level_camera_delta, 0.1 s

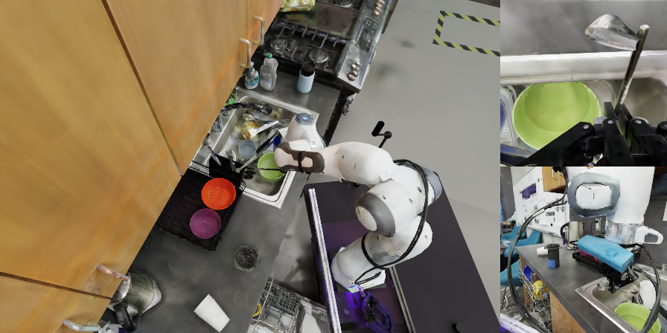R 143 1242 619, -11 99 -9, -40 -13 -91, 8. Camera 1445, 0 89 46, 100 0 0

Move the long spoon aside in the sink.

R477517467502505503493
